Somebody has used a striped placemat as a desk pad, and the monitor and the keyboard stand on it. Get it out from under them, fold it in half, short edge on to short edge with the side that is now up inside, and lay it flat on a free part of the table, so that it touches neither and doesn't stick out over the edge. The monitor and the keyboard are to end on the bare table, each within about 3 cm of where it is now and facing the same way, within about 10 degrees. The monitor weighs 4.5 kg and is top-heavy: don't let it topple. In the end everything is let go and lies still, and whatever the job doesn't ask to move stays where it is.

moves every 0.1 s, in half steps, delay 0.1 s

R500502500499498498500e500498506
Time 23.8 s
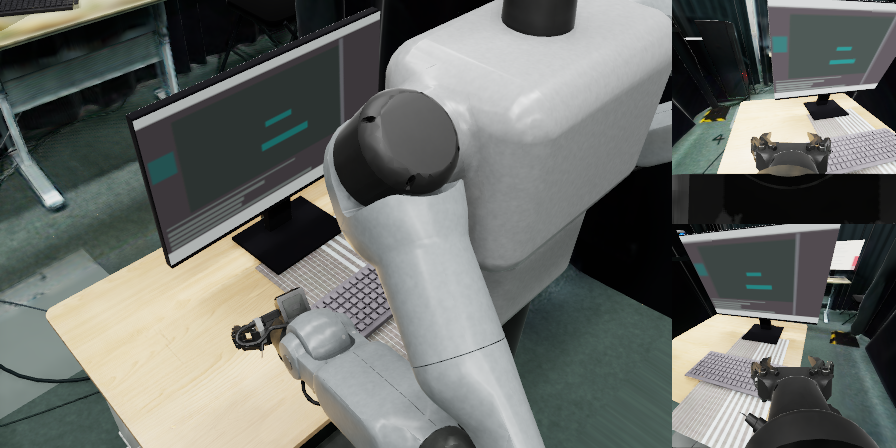C542 R559716522431559542552501585090e674614453 L462715432458559569585499553089e539642311

R501508498501492496500e500492523
R500516494500486492500e501482546
R505528490500478485500e500474571
R507536488498470480500e494464593
R511544486499464475500e487458610
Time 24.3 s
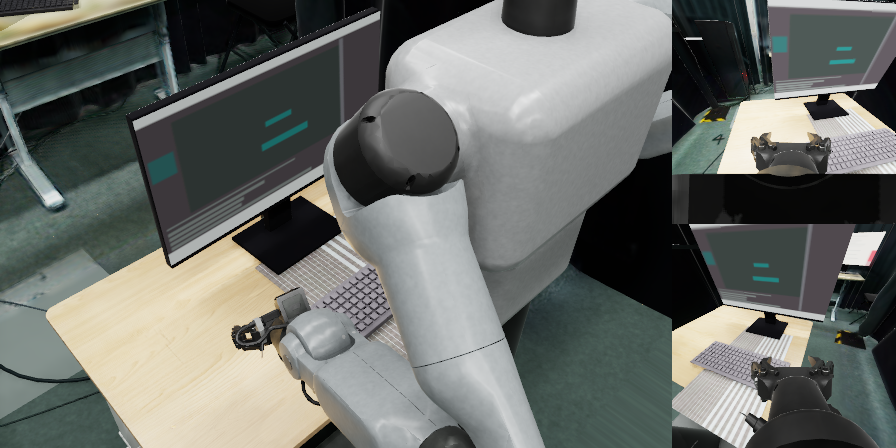C542 R560722520432567529537496593090e672609468 L462715432458559569585499553089e539642311

R512544490500460473500e474452624
R517548493500456471500e459446637
R518548497501452468500e442444644
R519548501502450466500e424444644
R516542504502450466500e408446640
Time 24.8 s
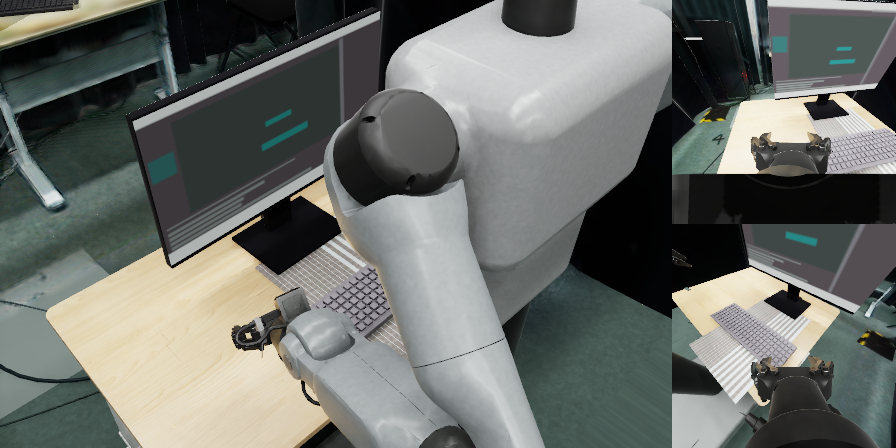C542 R564732519443582508502491600090e661598495 L462715432458559569585499553089e539642311

R512540511504448465500e391448632
R505536517505448467500e376454624
R499532517505450469500e364458611
R494526523507452469500e361464593
R483520526509454472500e361472574
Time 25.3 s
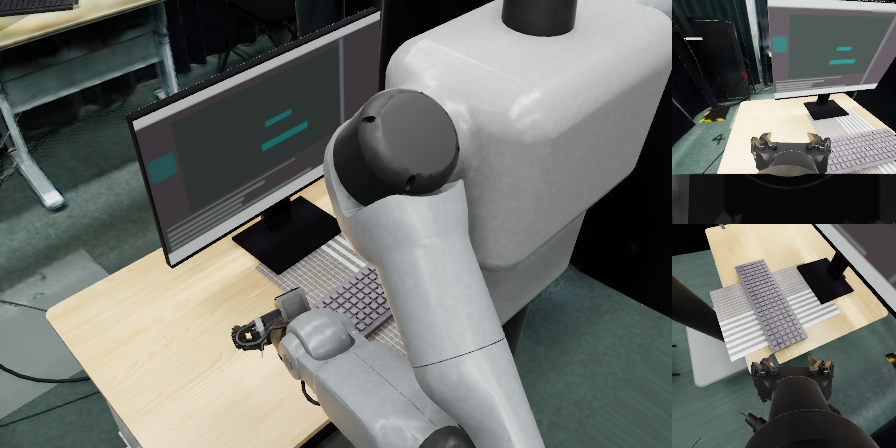C542 R567741523469595493459493591090e634588522 L462715432458559569585499553089e539642311

R477518521506458477500e365478559
R478516517506464479500e375484543
R477514513507468481500e388488531
R477512507504474486500e408494521
R481508506503480491500e431496512
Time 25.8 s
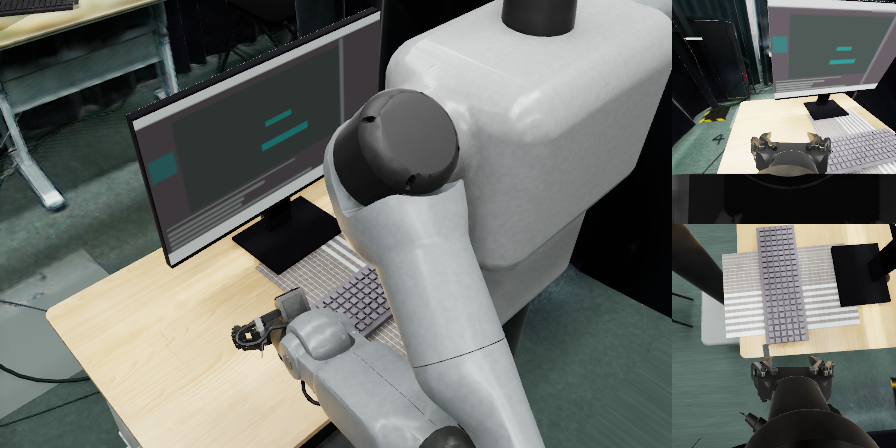C542 R561744528487599492434498575090e608584533 L462715432458559569585499553089e539642311

R488506503502488493500e458498506
R498502499e482500503
hold
hold
hold
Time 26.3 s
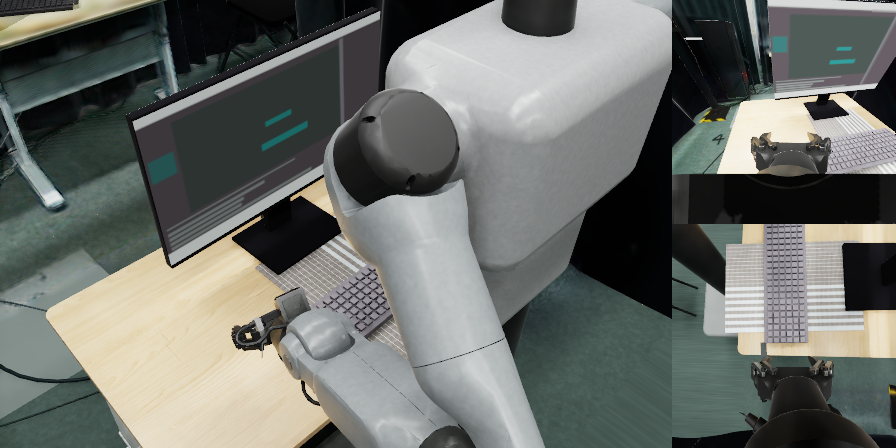C542 R560745529491599492430499571090e600584535 L462715432458559569585499553089e537642310

hold
R496514495500500500496 L496484507500506500500
R491528490 L494466514498512501500
R490542486500500500491 L486442525499518502500
R490546486500500500493 L485430534501522502500
R492540488498498501495 L483436528501518502500e433502484
R495534491 L485438527501518502500e427502486
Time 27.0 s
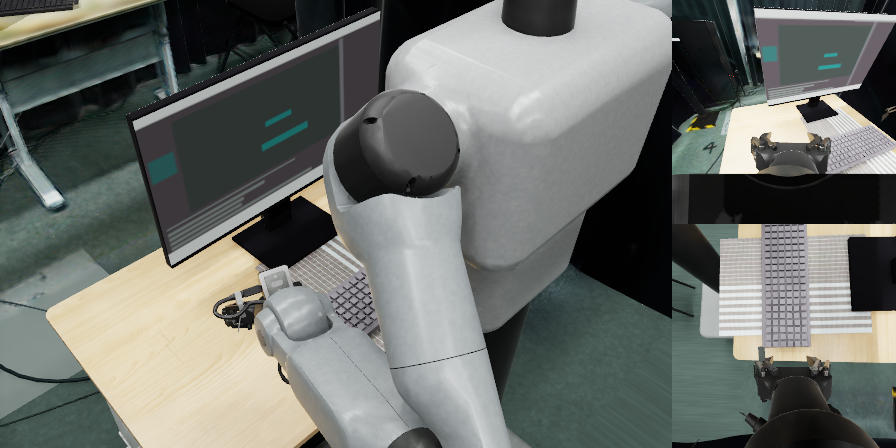C542 R557753526490599492430499571081e595590535 L460704438469561573591499540089e527643308

R498534499 L488434529499522502500
R499530498 L483436528501518504500
R494524493 L483436528501518504500
R489518491 L488436529499522502500e399494497
R489514491 L483436528499520502500e396486495
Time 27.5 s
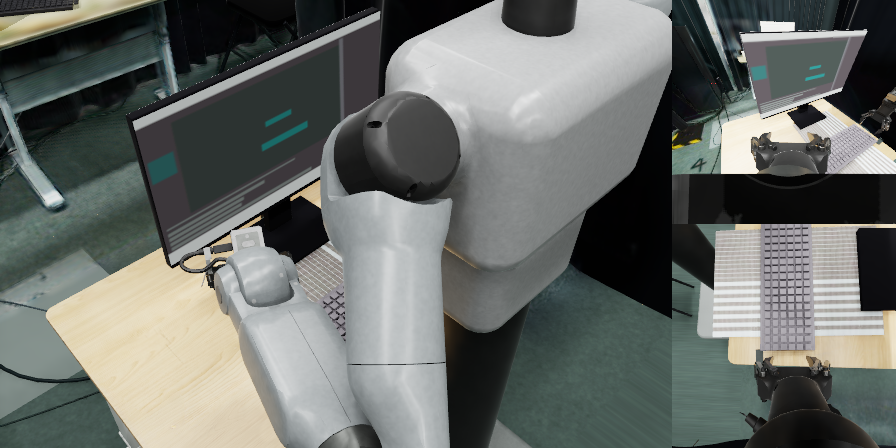C542 R556759524490599491429499571081e591596535 L458689444482562577597499523089e508642306

R488508489 L485440525499520502500
R486502487 L486434529501522502500
R485500486 L485440525501518504500e374438498
R482500482 L483444526497518505500e372424504
R473500472 L488442529497522503500
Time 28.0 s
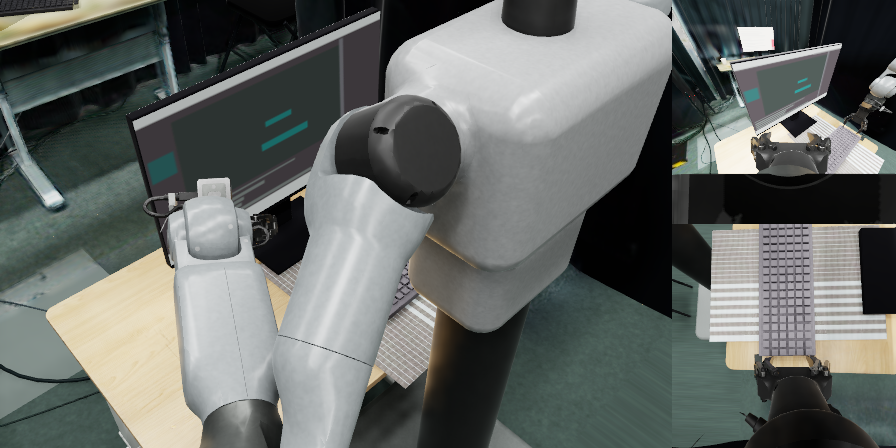C542 R555760523492599493430499571081e589597535 L456675451496562578600499506089e479632307

R470498469 L481446527499518504500
R454498451495500506500 L484448530499518502500e408430527
R439498435494500508500 L486444537498522501500e394408537
R500500500500500500500 L500500500500500500500
R500500500500500500500 L500500500500500500500
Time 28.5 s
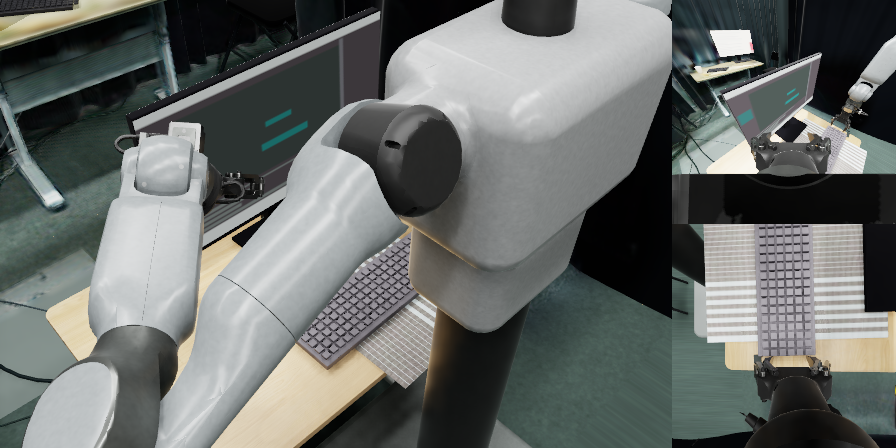C542 R556761525495600496431499572081e588598535 L451663458504562578600502493089e458617312

R504500505 L520496503498506494500
R509500508 L488482510
R504500505
R499500504 Le507516502
Le507516502
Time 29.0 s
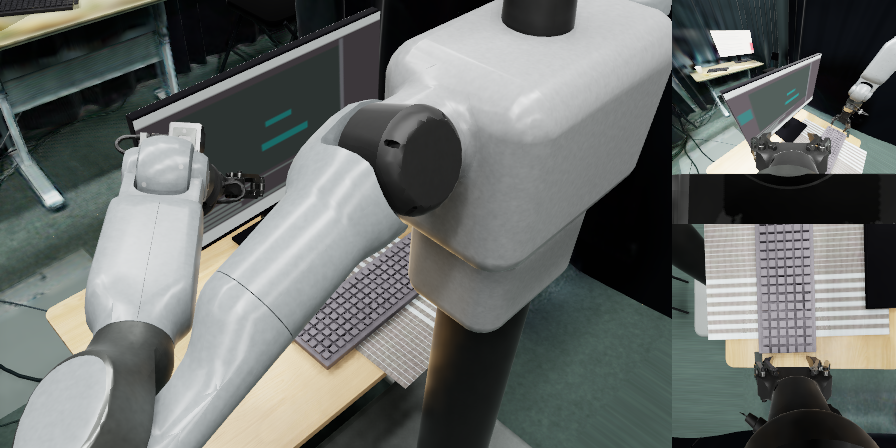C542 R556761525495600496431499572081e588597535 L454663458508563577600500490089e457616312

hold
hold
hold
R501502502
hold
R500504500
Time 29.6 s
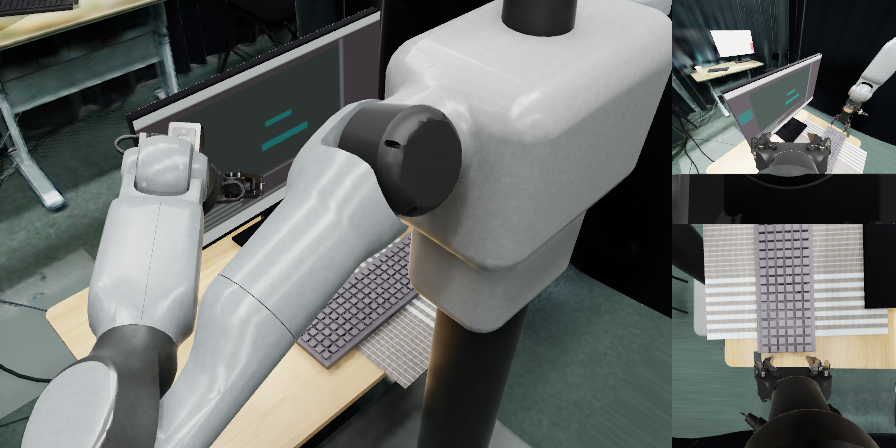C542 R556761525495600497431499572081e588598535 L454662459508563578600500490089e458617312

R501504498
R501506498
R499506498
R498506499
R498504499
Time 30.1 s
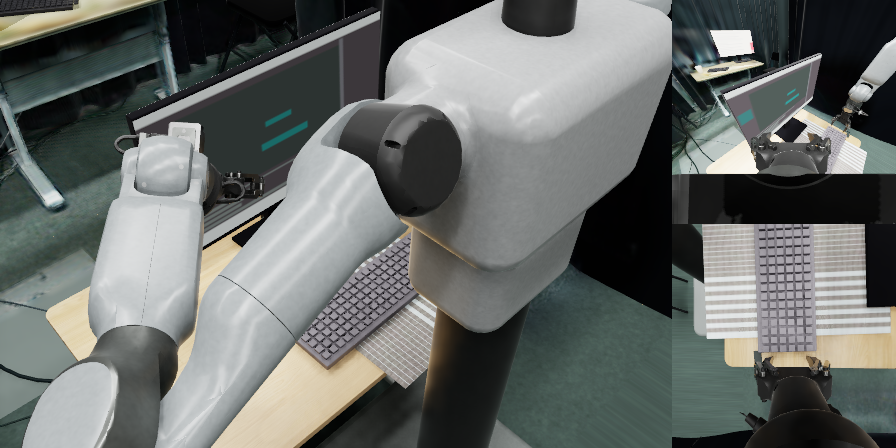C542 R557762525495600497431499572081e588598535 L454662459508563578600500490089e458618312

R498504499
R498506501
R498506501
R498504499
R500500500
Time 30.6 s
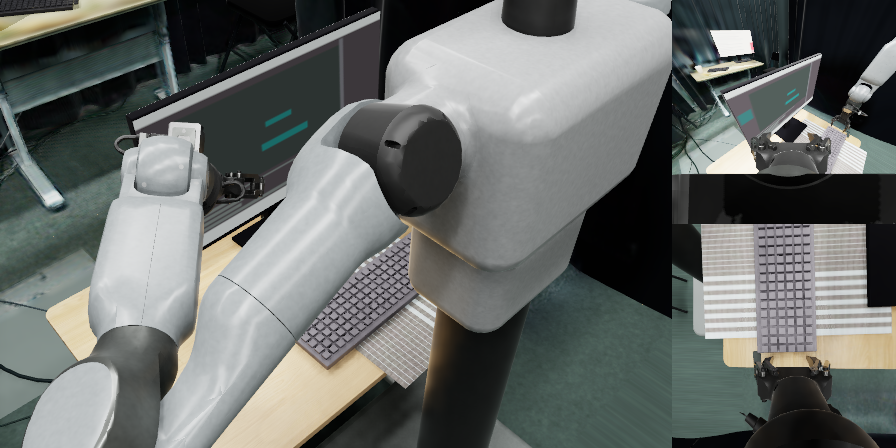C542 R556762525495600496431499572081e588599535 L454662459508563578600500490089e456617314

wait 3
R497498497497500503500 L498488513498506501500
R494496495493498506500 L498476528499512502500
R497494497494498508500 L490462545499518504500e440478551
R497494497494498508500 L491458553499522502500e433472564
R499496498495500506500 L485470536499512502500
R495498497 L485470536499512502500
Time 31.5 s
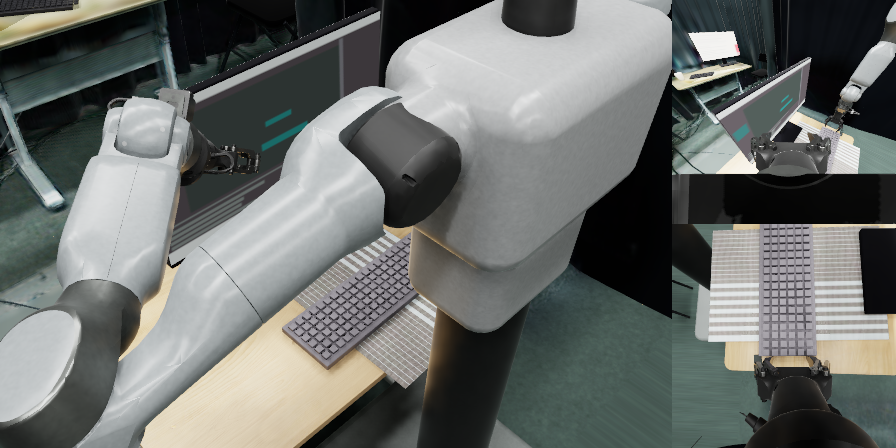C542 R555761523489599491430499571081e590598535 L453655468517564575597501477089e445613324

R489500491 L493462546498518501500
R489500491 L488468537501512502500
R485498484499500502500 L488470537499512502500
R479498477 L495462545498518501500
R479498479 L486466537501512502500
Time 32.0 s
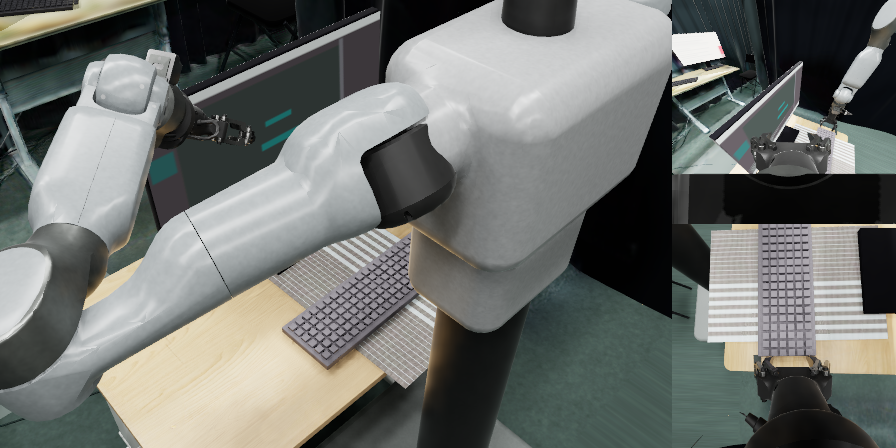C542 R555762523490599492430498571081e590598535 L453646478529565571593500462089e436607336

R469498465495498504500 L484470536499512502500
R457496454495500504500 L493464546498518501500
R460494457495500504500 L489466539501512502500
R463496461 L484472538501510502500
R466498462 L489470549498518501500e477470569
